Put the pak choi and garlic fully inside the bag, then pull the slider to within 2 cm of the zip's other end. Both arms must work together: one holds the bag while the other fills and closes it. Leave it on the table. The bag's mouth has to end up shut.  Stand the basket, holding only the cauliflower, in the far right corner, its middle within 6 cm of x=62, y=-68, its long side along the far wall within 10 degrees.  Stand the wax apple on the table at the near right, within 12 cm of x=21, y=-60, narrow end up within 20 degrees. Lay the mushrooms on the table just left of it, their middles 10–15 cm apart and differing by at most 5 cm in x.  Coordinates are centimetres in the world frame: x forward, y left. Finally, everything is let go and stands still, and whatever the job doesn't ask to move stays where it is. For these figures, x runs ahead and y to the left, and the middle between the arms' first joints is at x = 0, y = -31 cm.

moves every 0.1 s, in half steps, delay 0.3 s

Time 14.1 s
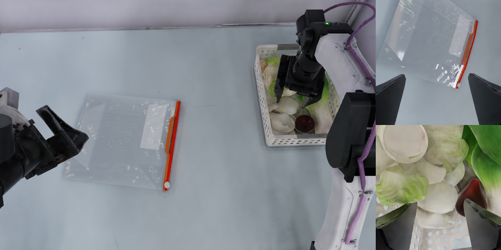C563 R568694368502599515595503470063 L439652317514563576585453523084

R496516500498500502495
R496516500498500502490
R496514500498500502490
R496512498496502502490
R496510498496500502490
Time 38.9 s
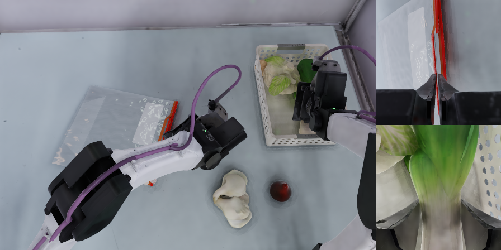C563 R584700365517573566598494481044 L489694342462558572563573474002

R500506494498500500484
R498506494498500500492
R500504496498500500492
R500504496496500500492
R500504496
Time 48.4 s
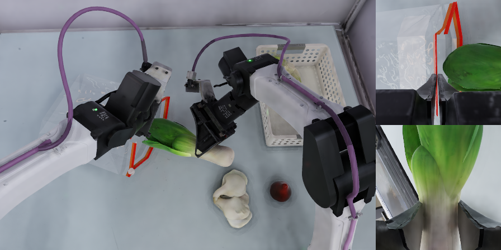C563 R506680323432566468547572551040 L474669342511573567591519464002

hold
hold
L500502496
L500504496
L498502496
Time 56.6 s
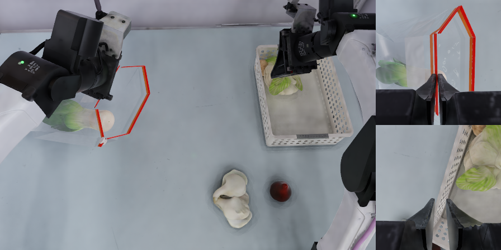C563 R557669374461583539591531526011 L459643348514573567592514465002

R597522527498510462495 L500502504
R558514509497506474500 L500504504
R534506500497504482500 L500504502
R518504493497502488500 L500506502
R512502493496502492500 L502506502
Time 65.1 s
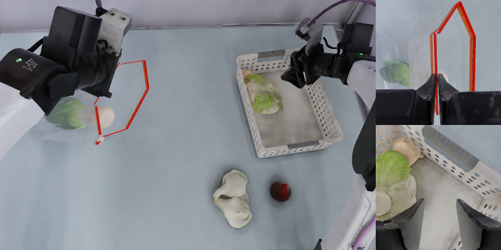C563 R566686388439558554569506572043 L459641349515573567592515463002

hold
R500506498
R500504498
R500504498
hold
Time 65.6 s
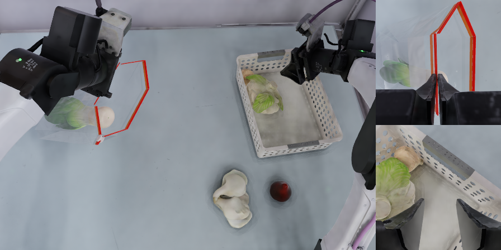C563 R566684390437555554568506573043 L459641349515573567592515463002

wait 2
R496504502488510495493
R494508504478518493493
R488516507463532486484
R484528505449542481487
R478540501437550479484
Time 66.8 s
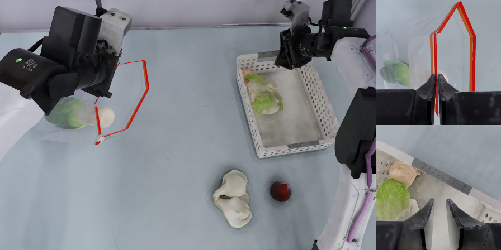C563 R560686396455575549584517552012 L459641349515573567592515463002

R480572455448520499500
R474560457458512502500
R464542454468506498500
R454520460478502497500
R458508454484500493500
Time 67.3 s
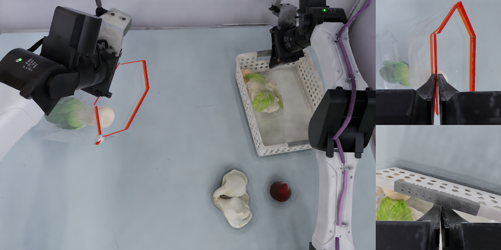C563 R557697396463588530591528530000 L459641349515573567592515463002

R469506448484500491500
R485502439485502489500
R495482450493502486500
R501476448495502482500
R501472450497500478500
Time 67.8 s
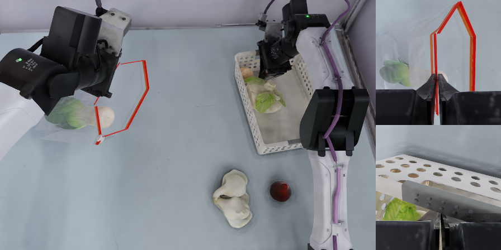C563 R550702388462591519590532528000 L459641349515573567592515463002

R503472448497498478500
R505472446497498476500
R511474442495498478500
R515476439495500480500
R517476437495500480500
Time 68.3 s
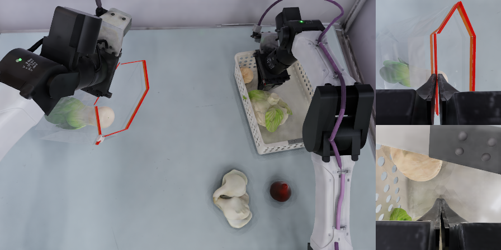C563 R549702377468594511592528527000 L459641349515573567592515463002

R517478435495498480500
R518460463509500482500
R519446489521500483500
R521434515531502486500
R522430531537504486500
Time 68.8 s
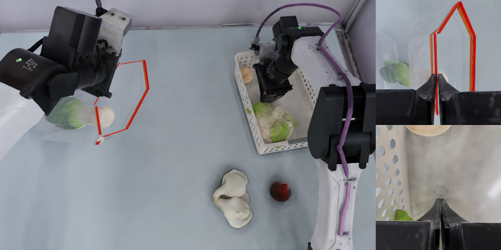C563 R551701366475597505594523526000 L459641349515573567592515463002

R519448525529504487500
R515468513519504489500
R512484503508502490500
R512490495505502490500
R512490493505502490500
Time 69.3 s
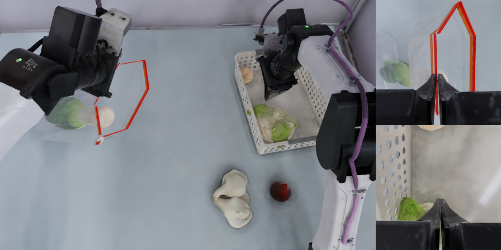C563 R552693371477595520594516529000 L459641349515573567592515463002

R510490491505502490500
R510488493504502492500
R506484498504502494500
R502486504
R498496502
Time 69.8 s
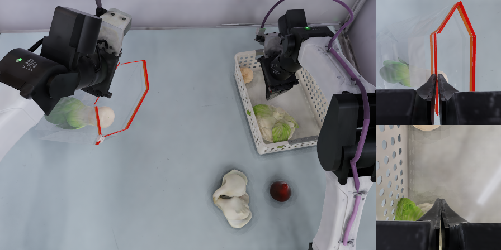C563 R554693370480596520595514528000 L459641349515573567592515463002

R496502500
R496504500
R496504500
hold
hold
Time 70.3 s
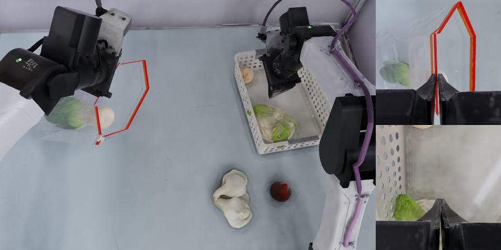C563 R554691370482596523595511528000 L459641349515573567592515463002

hold
R500500508508490506514
R499496516517480513508
R499490528535462522516
R496478540550448533507
R499462556564438539519
R496454570572434542512
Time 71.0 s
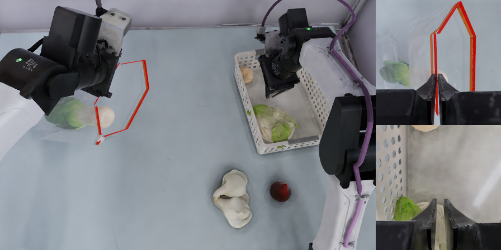C563 R553693370476593526592514536013 L459641349515573567592515463002

R490454572576430542519
R483458565576426542512
R479460551566434537513
R480464541557444531506
R479482525537460522500
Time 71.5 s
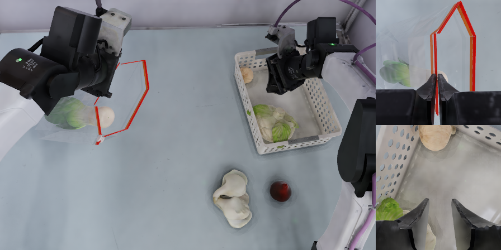C563 R556689379449575542575515565038 L459641349515573567592515463002

R479500511521472515500
R484514503509480512500
R490520499503486510500
R494520498502490508500
R496520498500492506500
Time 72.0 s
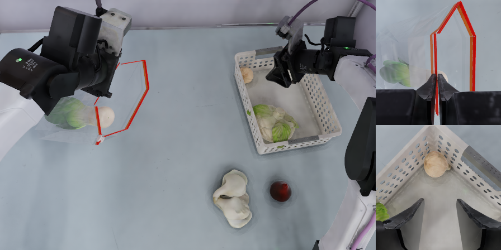C563 R554682384433558546559504581043 L459641349515573567592515463002

R498516498500494506500
R500512498
R500506498
R500500500
hold
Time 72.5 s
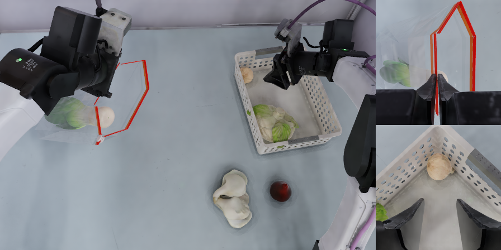C563 R553685384429556543555506583043 L459641349515573567592515463002

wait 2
R490516505
R477532511
R463552518
R453568522
R449562523496504498500
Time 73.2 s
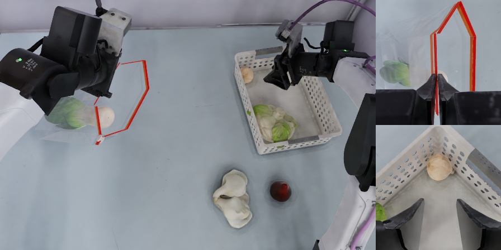C563 R553685385429555544555505583043 L459641349515573567592515463002

R453550528496506498500
R462530530498510496500
R470518535500510496500
R472508539502510494500
R472500541502510494500
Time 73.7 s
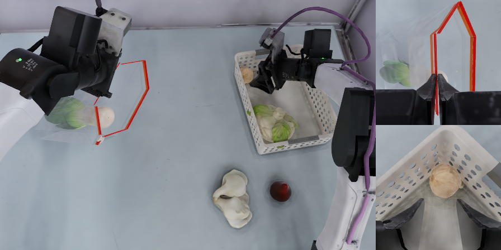C563 R544696388427554541552508585043 L459641349515573567592515463002

R480492537504508496500
R488488531504508496500
R495486524504506496494
R499486522504506496494
R497486522504506496488
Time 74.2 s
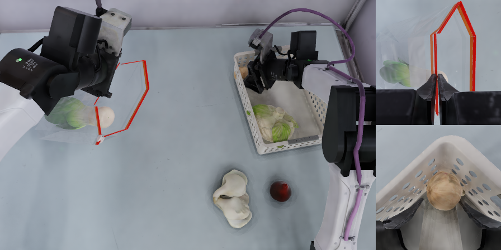C563 R539699390427555541554508584043 L459641349515573567592515463002

R497486520504506496490
R497488518502506496492
R497490514
R499494510
R502498504
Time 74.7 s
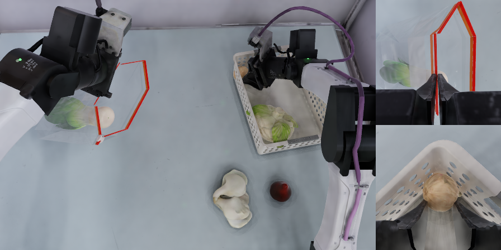C563 R539698392429556543555507583031 L459641349515573567592515463002

R517502489
R529502479
R539502472
R544502462
R538496466
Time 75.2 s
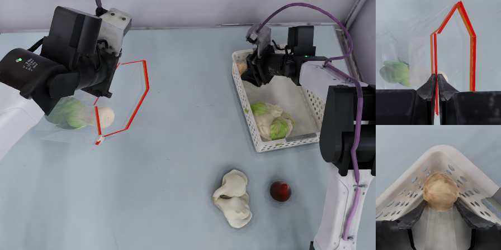C563 R539697393430556544556506582031 L459641349515573567592515463002

R523482473
R509472480506494502527
R501474480506494502527
R501474480504494502520
R501474480504494502500
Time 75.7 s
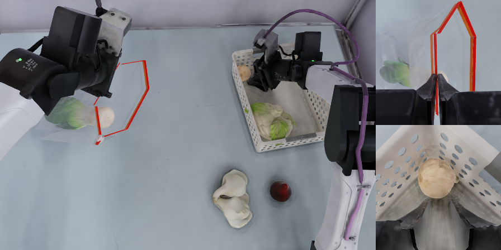C563 R544701391431558544558507581035 L459641349515573567592515463002

R501474486504494502500
R501482488
R503496490
R494514494
R486522501494500502500
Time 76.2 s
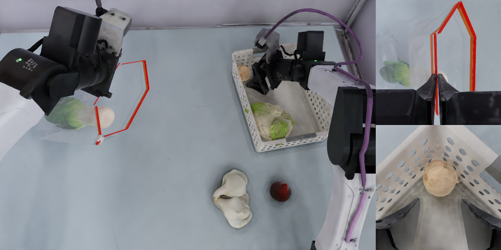C563 R544696390430555545556504583055 L459641349515573567592515463002

R480524507
R475528513
R479528513
R481526513
R485526515496502500494
R489526515498504500494
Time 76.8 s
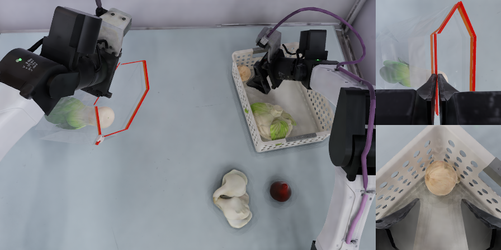C563 R544696389429555544556505583055 L459641349515573567592515463002

R491526516498504500488
R489526515498504500488
R491526514496502500488
R495514514498502498488
R503498514502504498488
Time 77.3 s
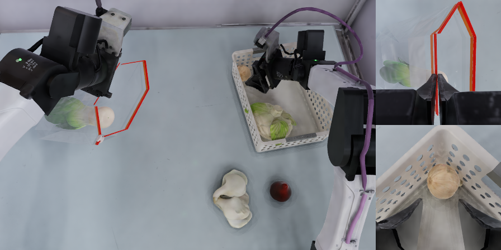C563 R542698390429555544555506583041 L459641349515573567592515463002

R505490510504504498488
R506490504502502498488
R504492502502500498488
R504492500502500498488
R502492500502500500490
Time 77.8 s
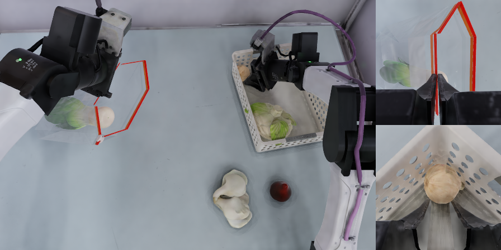C563 R541701391429556544556507582019 L459641349515573567592515463002

R502492500502500500492
R502492500502500500495
R502492500
R500492500
R500492500
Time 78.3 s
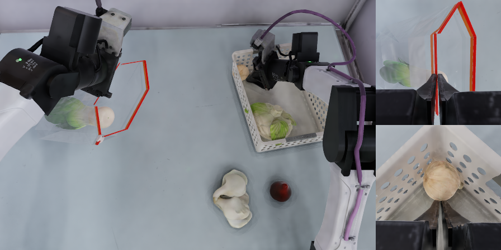C563 R542701391430556544557507582000 L459641349515573567592515463002

R500492500
R500492500
R500494500
R500494500
R500494500
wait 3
R500504498
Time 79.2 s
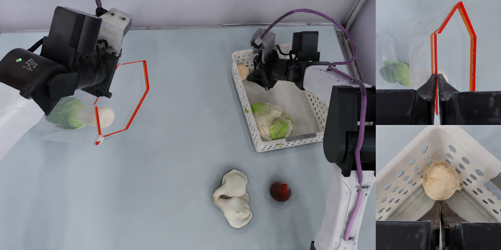C563 R542699391430556544557506582000 L459641349515573567592515463002

R498504498
R498504498
R498504498
R500504498
R500504498
R504488494496498496500
R510472493494498492500
R504454496487496481500
R498436506483496473500
R481436517478498465500
R463462510468498458500
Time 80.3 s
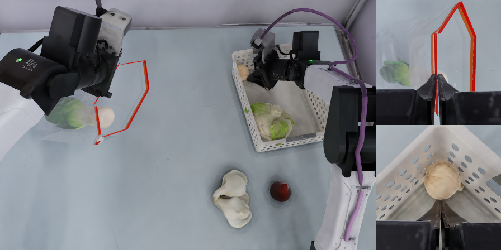C563 R542698390431558542556507582000 L459641349515573567592515463002

R456518498458500458500
R461580486448502457500
R482622469446504465500
R500626464451506472500
R510608460463506480500
